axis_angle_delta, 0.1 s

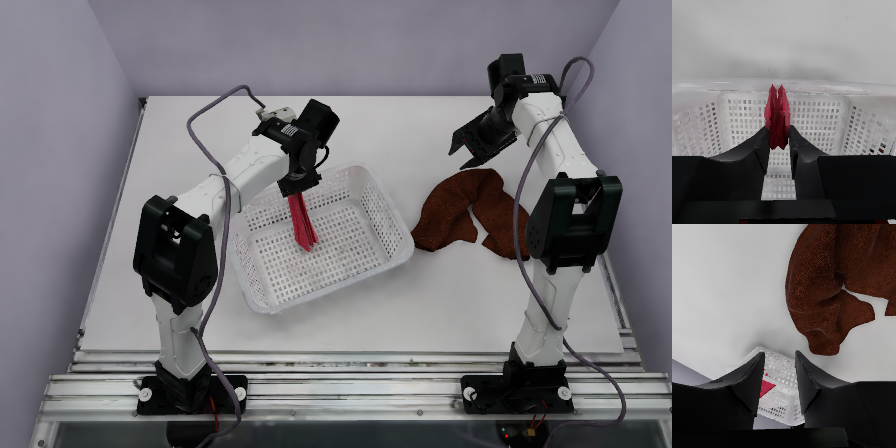R 458 -231 153, 28 11 -95, -77 -56 -29, 34. L 383 119 149, 47 20 -86, 42 -91 2, 16. Camera -166 32 953, 50 0 -87, 0 -100 0

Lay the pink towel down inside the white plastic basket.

right position: 0.0 -2.6 -1.0; rotation: -0.17 0.65 -0.74 9.7; gripper: 3.5
left position: -0.3 0.5 -1.1; rotation: 0.51 0.80 0.31 2.0; gripper: 0.0
